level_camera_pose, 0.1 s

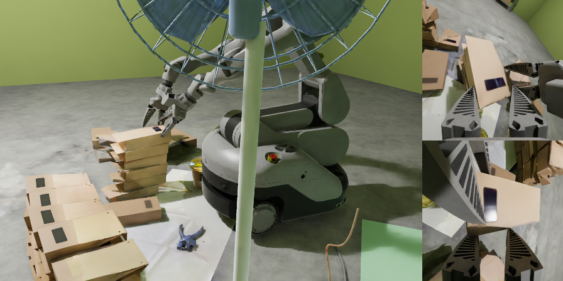R -319 609 1862, -36 91 -18, -82 -41 -40, 82. L -247 580 1787, -62 73 30, -12 -47 88, 101. Camera 936, 0 34 94, 100 0 0
R420652715464591482418459460082 L438645697438573530488453588101

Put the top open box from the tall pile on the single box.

R421651715464591482418459460082 L438644697438572530488453588100
